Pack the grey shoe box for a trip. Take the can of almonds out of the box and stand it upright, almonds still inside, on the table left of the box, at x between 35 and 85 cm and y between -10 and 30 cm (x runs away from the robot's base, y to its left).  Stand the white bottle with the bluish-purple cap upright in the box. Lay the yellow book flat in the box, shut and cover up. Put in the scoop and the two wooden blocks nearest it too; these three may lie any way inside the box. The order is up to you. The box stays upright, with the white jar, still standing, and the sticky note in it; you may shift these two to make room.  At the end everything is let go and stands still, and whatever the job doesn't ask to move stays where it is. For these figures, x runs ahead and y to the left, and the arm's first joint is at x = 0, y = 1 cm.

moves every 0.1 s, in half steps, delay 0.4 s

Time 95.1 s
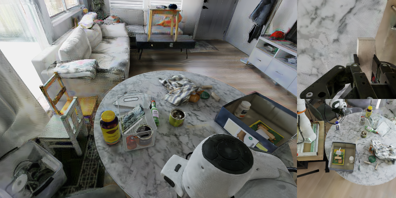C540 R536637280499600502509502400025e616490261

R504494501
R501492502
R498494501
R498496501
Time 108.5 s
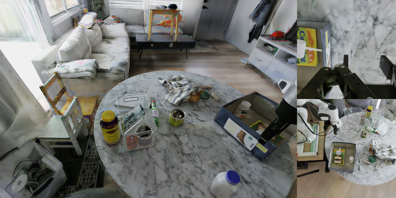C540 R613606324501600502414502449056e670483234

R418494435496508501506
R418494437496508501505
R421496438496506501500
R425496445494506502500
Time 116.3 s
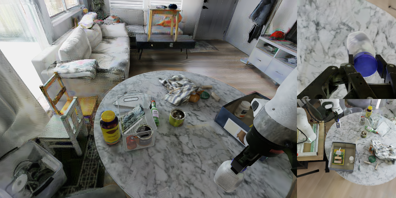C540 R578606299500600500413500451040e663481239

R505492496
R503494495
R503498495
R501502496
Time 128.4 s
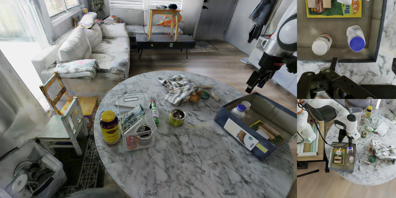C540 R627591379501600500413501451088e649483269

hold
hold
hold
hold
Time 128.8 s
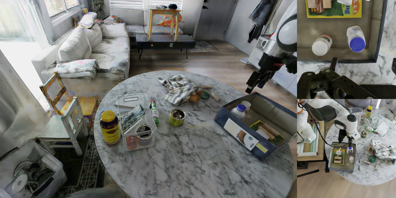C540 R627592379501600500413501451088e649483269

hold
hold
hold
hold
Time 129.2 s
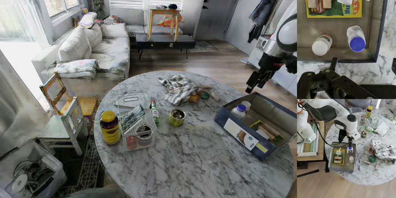C540 R627592379501600500413501451088e649483269

done
